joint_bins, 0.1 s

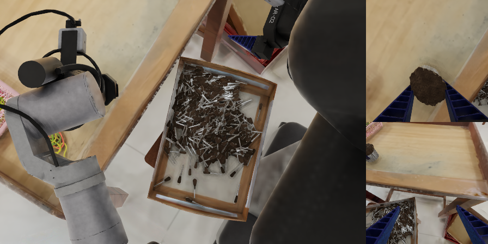R joints 49 -21 14 -142 -6 31 -88, 234 -223 88, 79 11 -60, 15 -99 1, 103. L joints -40 20 -29 -86 37 80 107, 419 35 33, 21 -33 -92, -84 -54 1, 49. Camera 158 128 901, 8 -14 -99, -86 -51 0

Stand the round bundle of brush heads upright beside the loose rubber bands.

128 128 128 128 128 128 128 255 128 128 127 130 128 126 128 18
